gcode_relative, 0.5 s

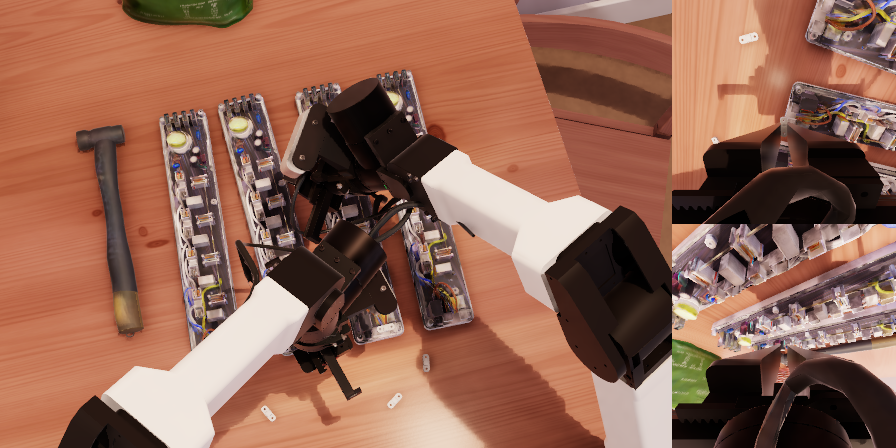R 434 -15 81, 35 59 -73, -86 52 1, 6. L 239 7 63, 0 -1 -100, 96 27 0, 6. Camera 29 30 1113, 31 -7 -95, -23 -97 0

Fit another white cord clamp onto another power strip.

T1 G91 G1 X9.6 Y24.4 Z-23.4 A0.0 B0.0 C-0.2 S6.3
T2 G91 G1 X6.6 Y0.3 Z-11.9 A0.5 B0.1 C-9.5 S0.0
